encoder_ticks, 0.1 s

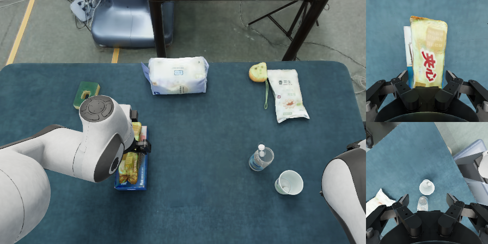R joints -14 -30 -11 -152 -6 123 61, 341 -403 260, 1 0 -100, -82 57 -1, 85. L joints -8 11 -7 -140 3 151 -61, 471 122 82, 0 0 -100, -2 -100 0, 85. Camera 239 -51 868, 39 0 -92, -3 -100 -1
1894,1712,1928,314,1976,3452,2738,85,1954,2178,1972,457,2078,3767,1354,85

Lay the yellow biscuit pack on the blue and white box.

1895,1713,1927,315,1977,3452,2737,85,1956,2154,1970,457,2072,3743,1359,85
